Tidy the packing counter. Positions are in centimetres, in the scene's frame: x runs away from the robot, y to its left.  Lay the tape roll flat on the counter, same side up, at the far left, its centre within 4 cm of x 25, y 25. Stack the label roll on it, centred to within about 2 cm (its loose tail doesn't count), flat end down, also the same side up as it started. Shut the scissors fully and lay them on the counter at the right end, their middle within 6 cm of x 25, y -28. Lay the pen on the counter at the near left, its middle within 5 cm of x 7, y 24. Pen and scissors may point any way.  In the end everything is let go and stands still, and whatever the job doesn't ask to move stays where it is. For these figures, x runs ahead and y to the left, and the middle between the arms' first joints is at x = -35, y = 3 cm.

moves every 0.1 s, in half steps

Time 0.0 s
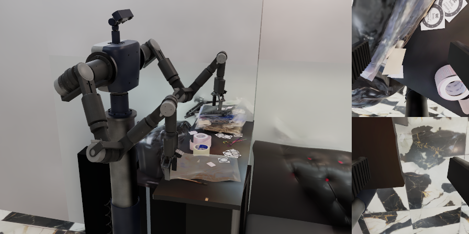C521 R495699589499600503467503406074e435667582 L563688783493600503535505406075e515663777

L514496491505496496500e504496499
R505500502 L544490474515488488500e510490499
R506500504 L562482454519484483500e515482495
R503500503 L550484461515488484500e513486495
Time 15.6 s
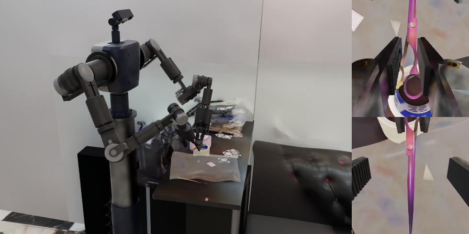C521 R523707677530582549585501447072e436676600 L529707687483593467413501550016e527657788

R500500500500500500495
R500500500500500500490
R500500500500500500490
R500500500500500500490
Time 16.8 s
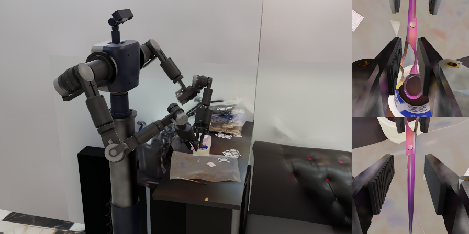C521 R523707677530582549585501447029e436676600 L529707687483593467413501550016e527657788

R500500500500500500490
R500500500500500500490
R500500500500500500490
R500500500500500500490
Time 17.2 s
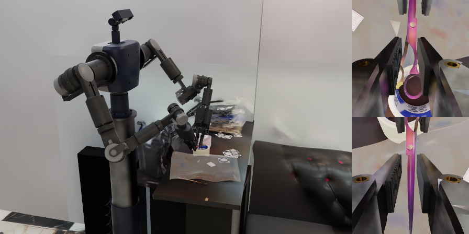C521 R523707677530582549585501447015e436676600 L529707687483593467413501550016e527657788

R500500500500500500492
R500500500500500500493
R500500500500500500495
R500500500500500500495
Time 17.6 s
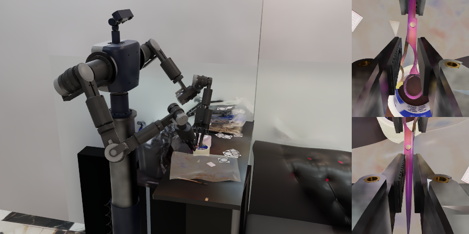C521 R523707677530582549585500447007e436676600 L529707687482593468413501550016e527657788

R500500500500500500495
R500500500500500500505
hold
hold
hold
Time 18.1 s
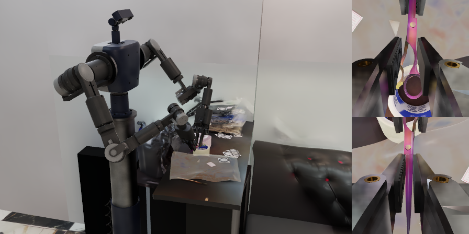C521 R523707677530582549585500447007e436676600 L529707687482593468413501550016e527657788

hold
L500500500500500500515
L500500500500500500515
L500500500500500500512
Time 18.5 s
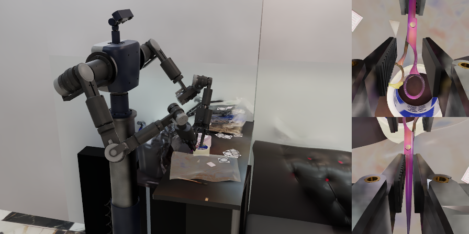C521 R523707677530582549585500447007e436676600 L529707687482593468413501550028e527657788

hold
hold
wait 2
L500488500500500500507
L499476498500500500507
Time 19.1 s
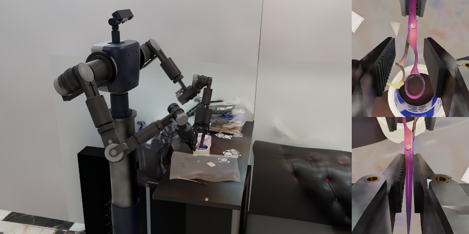C521 R523707677530582549585500447007e436676600 L529705687482593468413501550032e527657788

L501470497500500500505
L502478499
L502478499500500500506e497500491
L500474500500500500506e496500489
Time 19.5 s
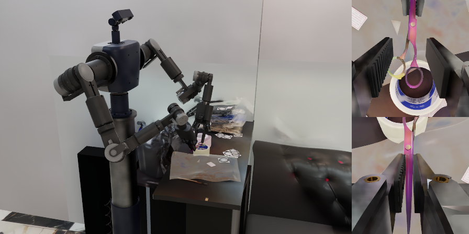C521 R523707677530582549585500447007e436676600 L530701688482593468413500550037e528655787

L498474494498500501505
L499486498
L499494498
hold
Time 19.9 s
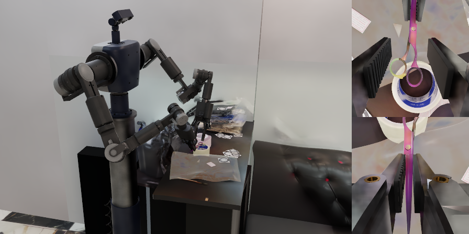C521 R523707677530582549585500447007e435676599 L530698688482593468413501550038e528655786

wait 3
R509508471501512502500e488504489
R534526392501540504500e460510465
R552542293502570506500e425514438
R541550216499590504500e399510419
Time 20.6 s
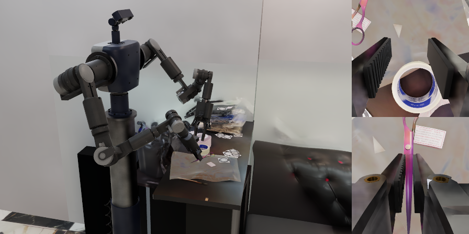C521 R532712648544582537560504420007e427677592 L530698688482593468413501550038e528655786

R519542190496590501500e391502416
R495526224493574498500e406494427
R487510316492548496500e436492453
R490504423496518499500e471496478
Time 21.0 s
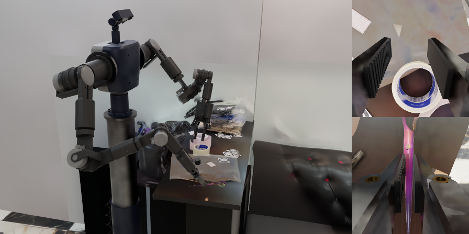C521 R532716601556582510519499402007e411676579 L530698688482593468413501550038e528655786

R495502485
hold
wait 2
R500512500
R501522502
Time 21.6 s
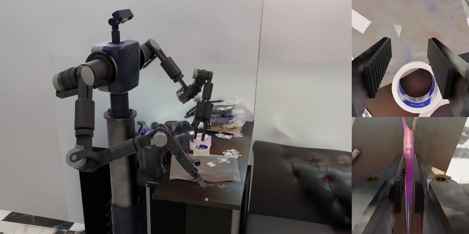C521 R532717600556582510518499402007e410676579 L530698688482593468413501550038e528655786

R498528501
R498528501
R498518501
R498516501e490496491
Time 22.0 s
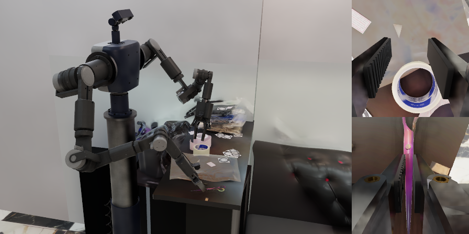C521 R532722601556582510518500402007e408678580 L530698688482593468413501550038e528655786

R500518500e490494489
R497514499
R497512499
R500514500
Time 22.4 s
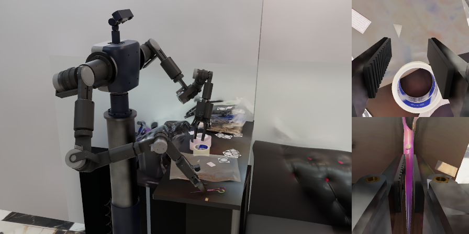C521 R533725602556582511519500402007e408677579 L530698688482593468413501550038e528655786

R500510500500500500515
R498504501500500500515
R498502501500500500512
hold
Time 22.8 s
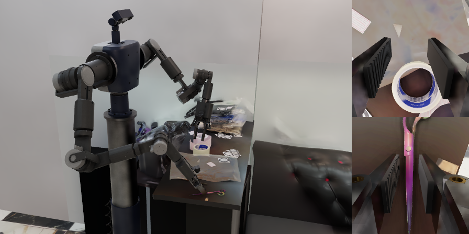C521 R532726601556582511518500402020e407678579 L530698688482593468413501550038e528655786

hold
hold
hold
R500488500500500500512
R500476500500500500512
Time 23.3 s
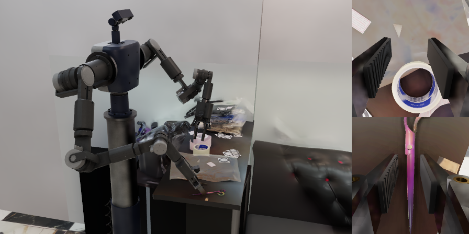C521 R532725602556582511519500402026e407677579 L530698688482593468413501550038e528655786

R502472499500500500509e505484479
R504472499499500498521e506482476
R501470496499500498520
R500478500500500500514
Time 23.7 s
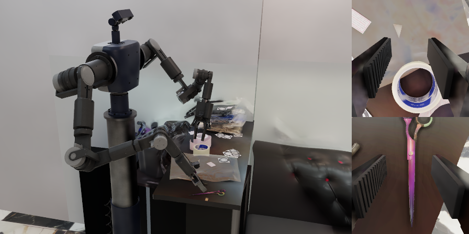C521 R531720602556582511519500402047e408675576 L530698688482593468413501550038e528655786

R502490499
hold
hold
hold
L498512511506498498500e494504496
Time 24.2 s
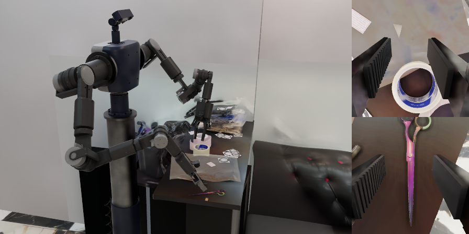C521 R532719602556582511518500402048e409674576 L530698688483593468413501549038e527655785

L490534538523492494500e483512481
L482548562538484487500e470518462
L477544568542480481500e462524454
L479530561538482480500e463520456
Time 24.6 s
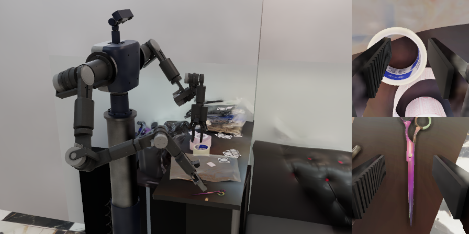C521 R532719602556582511518500402048e409674576 L528707701496600493407499537038e523658780

L484512538524488485500e474512469
L490504514509496495500e489506487
L496500501
hold
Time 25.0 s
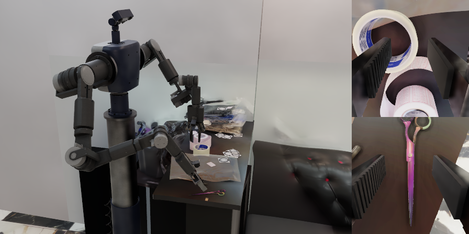C521 R532719602556582511518500402048e409674576 L526708705500600500406500533038e520660776

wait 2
L498512505
L496522512
L495526517
L497516510
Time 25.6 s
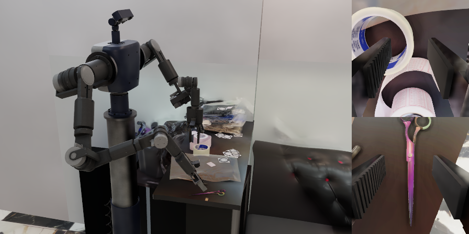C521 R532719602556582511518500402048e409674576 L525711706500600500406500533038e519662778

L498518505e482520502
L498526505e478524504
L493528505
L497528503
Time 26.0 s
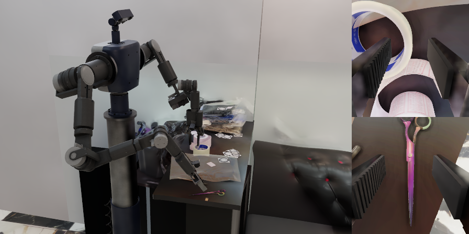C521 R532719602556582511518500402048e409674576 L525715707500600500406500533038e516665779

L499528503
L499518503
L501518502e482516498
L501520502e478518497
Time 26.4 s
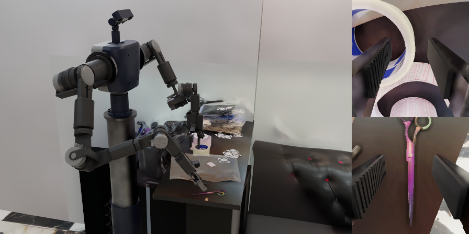C521 R532719602556582511518500402048e409674576 L526720707501600500406501533038e514668780

L494520500
L496510499500500500495
L500502500500500500495
L500500500500500500490
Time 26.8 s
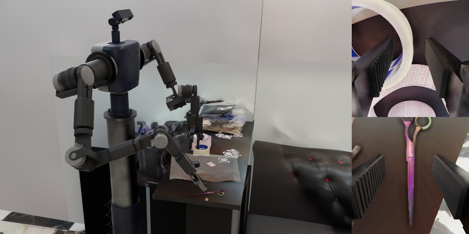C521 R532719602556582511518500402048e409674576 L525722708501600500406500533033e513669781

L500500500500500500490
L500500500500502500490
L500500500500500500490
L500500500500500500490
